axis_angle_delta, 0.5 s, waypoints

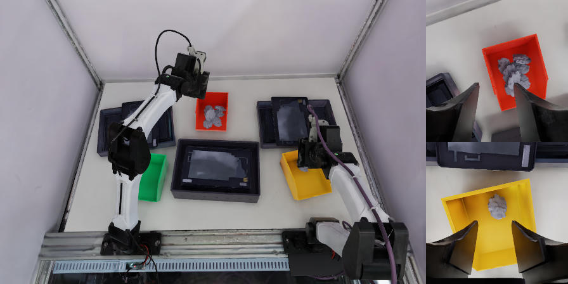R 264 -312 95, 60 1 -80, 1 -100 0, 52. L 535 83 169, 69 -25 -68, -33 -94 1, 53. Camera -174 -1 953, 52 3 -85, -1 -100 -3

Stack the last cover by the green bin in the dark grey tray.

right position: 0.0 0.0 0.0; rotation: 0.62 -0.22 -0.75 0.1; gripper: 5.3
left position: -5.9 17.4 -4.8; rotation: 0.10 0.78 0.61 37.7; gripper: 4.6
